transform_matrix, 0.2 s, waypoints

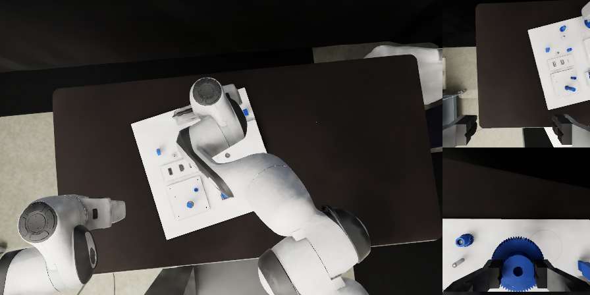R 636 38 76, 2 2 -100, 23 -97 -1, 32. L 380 350 292, 2 1 -100, -3 -100 -2, 78. Camera 402 23 1285, 10 -1 -99, -10 -99 0
right matrix: 0.974 0.226 0.022 0.636 0.226 -0.974 0.018 0.038 0.025 -0.013 -1.000 0.076; gripper: 0.032
left matrix: 1.000 -0.027 0.016 0.380 -0.027 -1.000 0.015 0.350 0.015 -0.015 -1.000 0.292; gripper: 0.078

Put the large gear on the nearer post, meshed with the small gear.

right matrix: 0.978 0.210 0.001 0.586 0.210 -0.978 0.000 0.105 0.001 0.000 -1.000 0.084; gripper: 0.022
left matrix: 0.999 -0.028 0.016 0.380 -0.028 -0.999 0.015 0.350 0.016 -0.016 -1.000 0.292
